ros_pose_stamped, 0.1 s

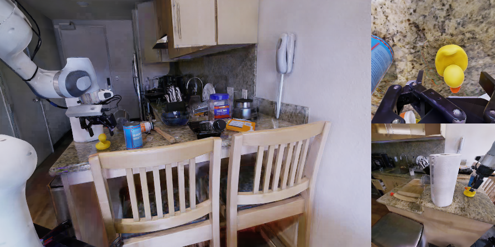R 454 137 57, 20 7 -98, -36 93 -1, 88. Camera -165 -552 330, 88 39 -27, 39 -92 -6
pose: {position: {x: 0.4542, y: 0.1375, z: 0.0569}, orientation: {x: -0.180, y: 0.978, z: 0.016, w: 0.105}}
gripper: {position: 0.0884}

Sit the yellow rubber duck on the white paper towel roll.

pose: {position: {x: 0.4538, y: 0.1403, z: 0.0349}, orientation: {x: -0.177, y: 0.979, z: 0.019, w: 0.103}}
